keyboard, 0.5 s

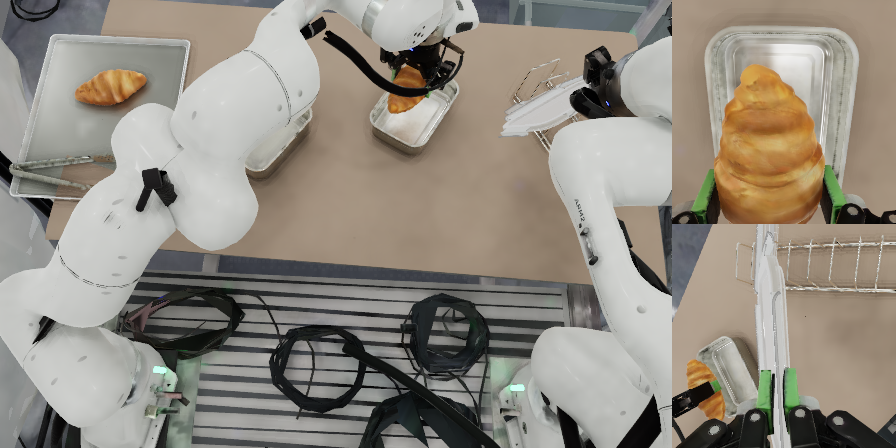R 399 770 514, 9 87 49, 49 39 -78, 5. L 159 994 691, 1 100 0, 85 -1 -53, 63. Camera 1114, 1 93 37, 100 -1 0

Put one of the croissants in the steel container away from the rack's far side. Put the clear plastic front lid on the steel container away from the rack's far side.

R> a1 x5 L> d12 w1 x40
